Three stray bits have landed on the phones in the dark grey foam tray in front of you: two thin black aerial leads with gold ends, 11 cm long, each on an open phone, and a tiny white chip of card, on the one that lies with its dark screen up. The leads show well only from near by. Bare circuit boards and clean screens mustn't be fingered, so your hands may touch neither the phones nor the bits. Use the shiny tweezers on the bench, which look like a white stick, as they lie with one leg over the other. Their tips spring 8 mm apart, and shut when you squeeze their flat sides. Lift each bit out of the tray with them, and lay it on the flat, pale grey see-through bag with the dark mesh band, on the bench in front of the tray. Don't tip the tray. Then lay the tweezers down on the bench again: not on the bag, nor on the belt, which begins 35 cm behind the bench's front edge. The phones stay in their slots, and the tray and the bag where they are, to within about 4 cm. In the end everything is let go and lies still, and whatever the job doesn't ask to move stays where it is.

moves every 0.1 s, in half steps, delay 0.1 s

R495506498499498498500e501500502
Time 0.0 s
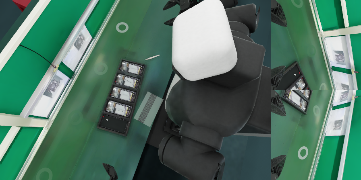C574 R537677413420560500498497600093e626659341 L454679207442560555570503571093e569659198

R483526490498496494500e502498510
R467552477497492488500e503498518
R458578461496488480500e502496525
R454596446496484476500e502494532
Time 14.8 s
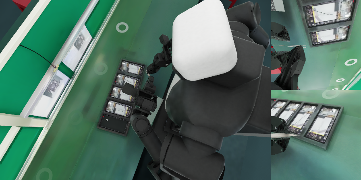C574 R520715339452585479587550506008e636649345 L522707327512567573537429560023e543670207

L503512512
L504512509
L504510509e487500499
L501508508e484500498
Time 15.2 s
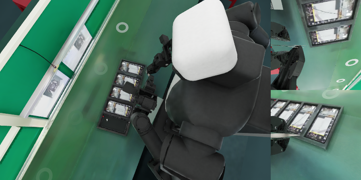C574 R520715339452585479587550506008e636649345 L522708329511567573537429560023e543670208

L502510506
L502510506
L502508506
L502506506
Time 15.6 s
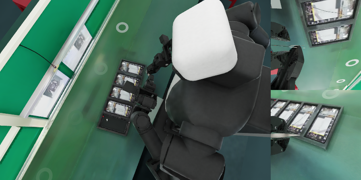C574 R520715339452585479587550506008e636649345 L523710330512567573537429560023e541671208

L502506506
L501508508
L501508508e487500501
L502508506e485500500
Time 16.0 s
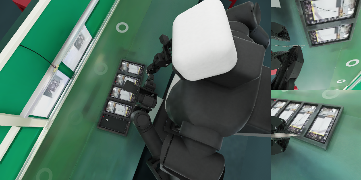C574 R520715339452585479587550506008e636649345 L522711332511567573537429560023e541671209

L503508503
L502508506
L500508506
L502504504
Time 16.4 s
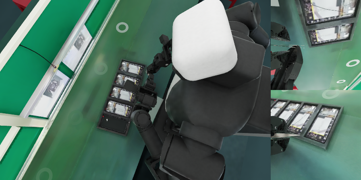C574 R520715339452585479587550506008e636649345 L523712332512567573537429560023e540671209

hold
hold
hold
L500502500500500500485
L500502500500500500485
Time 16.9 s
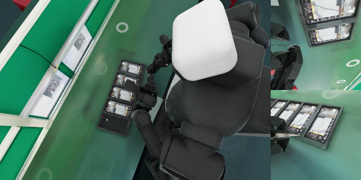C574 R520715339452585479587550506008e636649345 L523712333512567573537429560018e540671209

L500502500498500501490
hold
hold
hold
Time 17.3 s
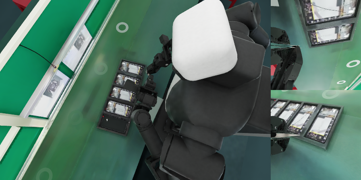C574 R520716339452585479587550506011e636649345 L523712333511568573537429560006e540671209

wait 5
R500500500500500500540
R500500500500500500540
R500500500500500500533
R500500500500500500515
R500500500500500500505
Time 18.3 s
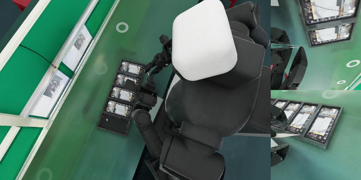C574 R520716339452585479587550506047e636649345 L523712333511568573537429560006e540671209

hold
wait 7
R504492509498508501500e509492490
R517474532496530502500e530470462
R538454566496556502500e550440432
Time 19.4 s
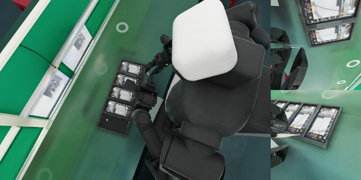C574 R522712344448584485586551490048e640644339 L523712333511568573537429560006e540671209

R563444591499566498500e555418419
R575448592502560495500e546416427
R558464567505540496500e530438451
R529484529504516498500e513470479
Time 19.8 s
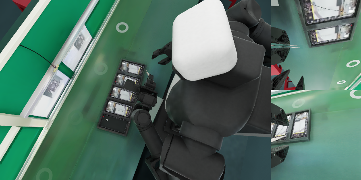C574 R533703359448585505578550462048e647633329 L523712333511568573537429560006e540671209

R508496508
hold
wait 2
L500500500499502503500e489500500
L497504499492510512500e465502504
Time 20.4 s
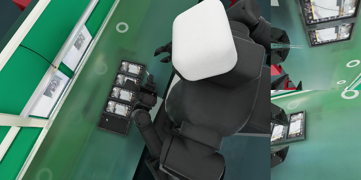C574 R534703359448585505577550461048e648631327 L523712333511568572538430560006e537671210

L493510494481518527500e432500509
L482516483474524541500e407494510
L470520469470526549500e394486509
L450522453466524553500e388476507
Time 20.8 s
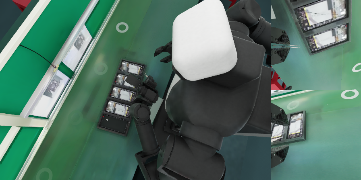C574 R534703359448585506577550461048e648631327 L518717328500582557562455564006e523669211

L434520441464520554500e393468508
L429512438469516550500e406464502
L438506443475510539500e428466499
L459502463484506524500e456476499
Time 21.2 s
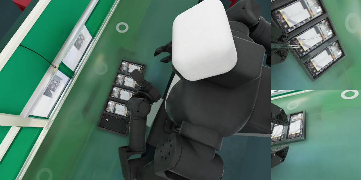C574 R534703359448585506577550461048e648631327 L503720315474589537578497563006e505664212

L486500486495504509500e482490499
hold
hold
hold
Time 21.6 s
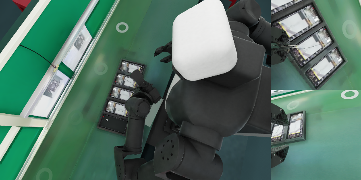C574 R534703359448585506577550461048e648631327 L502720314472589536578500562006e502662212

hold
L499504503
L498508505
L495510504
L495508504498498501500
L495508504
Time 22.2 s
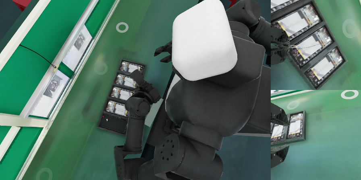C574 R534703359448585506577550461048e648631327 L502721315472589536578500562006e502662213

L498508505
L498508505
L498506505
L495506504
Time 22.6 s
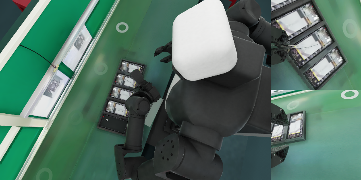C574 R534703359448585506577550461048e648631327 L501722316472589535578500562006e502663214

L495506504
L495508504
L498508505
L498508505
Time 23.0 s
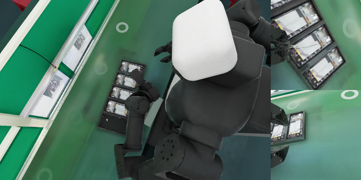C574 R534703359448585506577550461048e648631327 L501723316472589535578500562006e502663214

L498508505
L497504503
hold
hold
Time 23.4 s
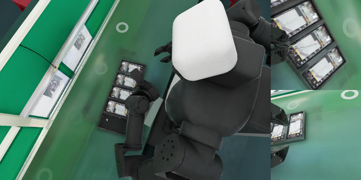C574 R534703359448585506577550461048e648631327 L501724317472589535578500562006e502663215

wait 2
L498504501
L498506501
L498506501
L500508500
L500508500
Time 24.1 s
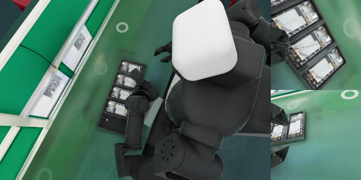C574 R534703359448585506577550461048e648631327 L500725317472589535578500563006e502663215

L502508499
L502508499
L502508499
L504506498
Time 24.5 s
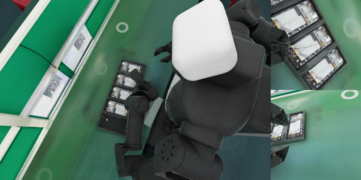C574 R534703359448585506577550461048e648631327 L500726317471589535578500563006e502663215

L504504498
L504502498
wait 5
L500502500
L500504500
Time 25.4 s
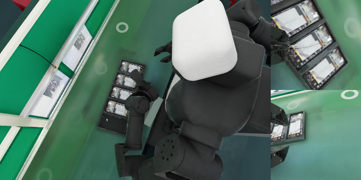C574 R534703359448585506577550461048e648631327 L500727317472589535578500563006e502663215

L500504500500498500495
L500502500500498500495
hold
hold
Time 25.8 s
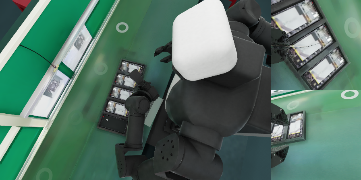C574 R534703359448585506577550461048e648631327 L500727317471589535578500563002e503664215

hold
L499490498500500500509
L499478498
L496470502
L489472500
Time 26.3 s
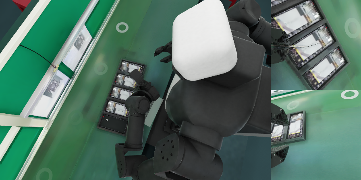C574 R534703359448585506577550461048e648631327 L501724317472590535578500563003e502663215

L485474495
L488482496
L492490501
L496496502
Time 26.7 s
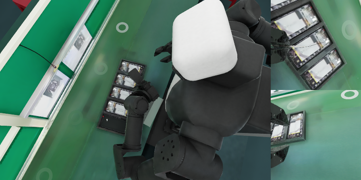C574 R534703359448585506577550461048e648631327 L500722316472589535577500563003e501663214

L496496502
L496496502
L498496501
hold
hold
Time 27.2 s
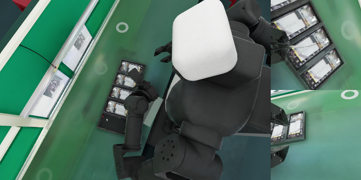C574 R534703359448585506577550461048e648631327 L499721316471589535578500563003e502663213

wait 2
L501500502e503500497
L502502504506500500500e509502490
L504504505512498497500e521504478
L506506500514496497500e532506467
L506504500516496498500e540506462
L507504497518498497500e547504452
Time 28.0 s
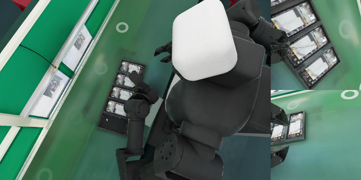C574 R534703359448585506577550461048e648631327 L499722318472585544577493563003e507663208

L505504491521500498500e555500445
L501502482520500501500e559494439
L502502473518502501500e561488438
L504498468517506504500e560482436
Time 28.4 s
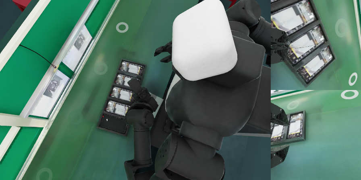C574 R534703359448585506577550461048e648631327 L499721315472576559579483559003e519661195

L507498458513510505500e560474436
L511496454509514507500e557470438
L514496451506516510500e552464442
L522496448504518509500e547460446
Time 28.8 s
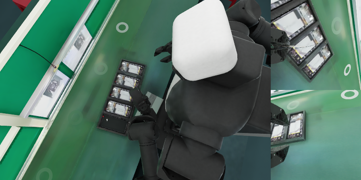C574 R534703359448585506577550461048e648631327 L501720307475569568587485548003e529655183

L528496447500520506500e540458451
L530496451497522508500e534460458
L529498455497522508500e528462463
L531498459495520504500e521464467
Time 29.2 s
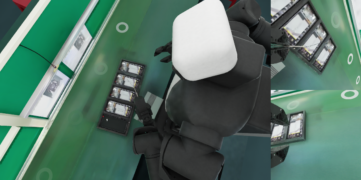C574 R534703359448585506577550461048e648631327 L506719299481568570593490535003e535649176

L526498463495518504500e515470474
L520498475497514503500e512476482
L513500484498508501500e507486491
L507500495e503494497
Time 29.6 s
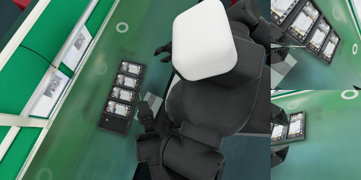C574 R534703359448585506577550461048e648631327 L510719293487570570597493525003e538644172

hold
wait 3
L502502499e502500499
L498506501502500499500e501498497
L494514500506500500500e499496498
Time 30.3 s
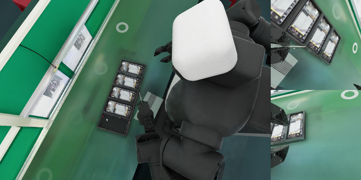C574 R534703359448585506577550461048e648631327 L510719294487568572597493525003e538643171

L490522496507502501500e498494494
L492530490507504501500e498492494
L491532489510506502500e496492495
L494534481512508502500e495490493
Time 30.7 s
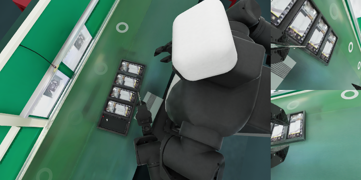C574 R534703359448585506577550461048e648631327 L508722294488563577597493521003e538642170

L499536472510510502500e495488493
L503536466510512504500e495488493
L508532462510514504500e495488493
L520530453509518505500e494488492
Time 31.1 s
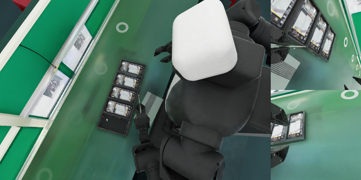C574 R534703359448585506577550461048e648631327 L508727289494554584599494511003e536640169

L526524448509520505500e492488492
L531524444509520505500e493490494
L535520442508520503500e496490495
L537516443505520502500e496492495
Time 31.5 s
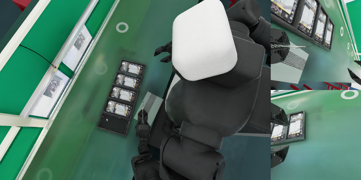C574 R534703359448585506577550461048e648631327 L516730278507546589600498493003e535637167

L535512449503518503500e496492495
L529508455503516501500e496494495
L522506465503512501500e497496497
L510506476e497498499
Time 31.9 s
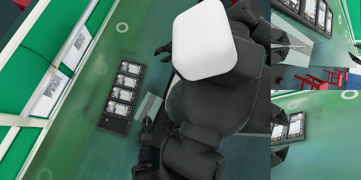C574 R534703359448585506577550461048e648631327 L521730271515543589599500484003e535636167

L506504489e499498498
L503502497
hold
hold
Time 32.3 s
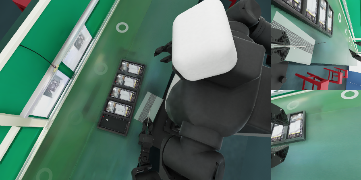C574 R534703359448585506577550461048e648631327 L522731269515544589599500483003e535636167

hold
L502506499
L504510498
L504512500
L503510501
L501508502
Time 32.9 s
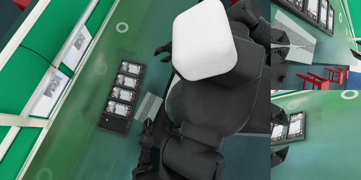C574 R534703359448585506577550461048e648631327 L523733269515544589599500483003e535637167

L502508499
L502508499
L503508501
L501508502
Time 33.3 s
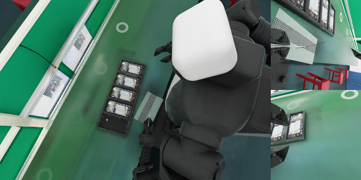C574 R534703359448585506577550461048e648631327 L523734269515544589599500483003e536639168

L500508500
L500510500
L500510500
L499510498
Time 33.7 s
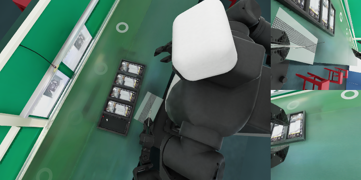C574 R534703359448585506577550461048e648631327 L523735270515543589599500483003e537640169

L501512497
L501512497
L499508498
L499504498
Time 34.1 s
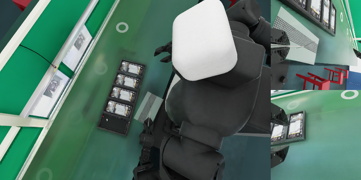C574 R534703359448585506577550461048e648631327 L524737270515544589599500483003e537641169

hold
hold
L499502498500502500514
L500502500500502500505
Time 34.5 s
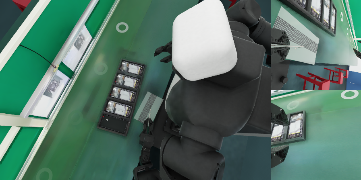C574 R534703359448585506577550461048e648631327 L523737269516544589598500482008e537641170

hold
hold
hold
hold
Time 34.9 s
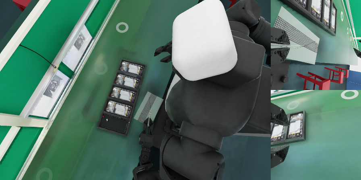C574 R534703359448585506577550461048e648631327 L524737269516544589598500482005e537641169

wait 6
L500490500
L500480500
L499476498
L497480499
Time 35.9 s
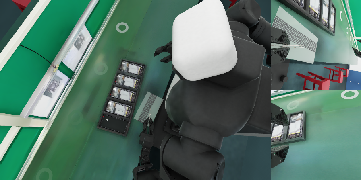C574 R534703359448585506577550461048e648631327 L524734269516544588598500482005e536639168

L497488499
L497494499
hold
hold
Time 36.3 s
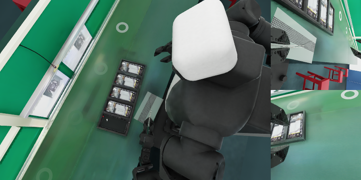C574 R534703359448585506577550461048e648631327 L524733269516544588598500482005e535638167

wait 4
L493498505500496500500e500500500
L473492513500488500500e497498499
L449484523502480499500e496498500
L425476533502470499500e493498499
L408472538502462499500e492496497
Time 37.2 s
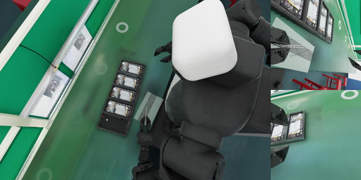C574 R534703359448585506577550461048e648631327 L510730274498543590600499502005e534637167

L401464537503458497500e490494498
L399464529500454494500e490492496
L405466522497452493500e488492496
L420468516495452489500e488492496
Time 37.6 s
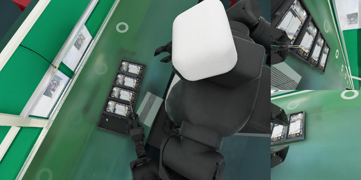C574 R534703359448585506577550461048e648631327 L491724279472545585594495534005e533635166

L443474508491456484500e488492496
L463476505490460480500e486490497
L485478500488466481500e486490497
L509482496483474481500e486490497
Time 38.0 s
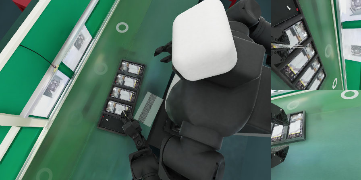C574 R534703359448585506577550461048e648631327 L483721277454560565575488565005e530633165

L528480495481480480500e486490497
L541476494482486482500e488492496
L549474493482492483500e488492498
L551474492484496487500e488492498
